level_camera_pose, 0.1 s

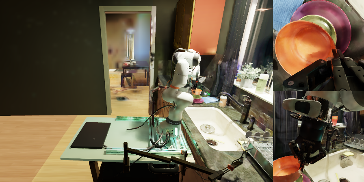R 682 638 1664, 16 97 16, -68 22 -70, 3. Camera 781, 0 36 93, 100 0 0
R671659666516597516432522430003

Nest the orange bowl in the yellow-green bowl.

R672671666517597516432523430000
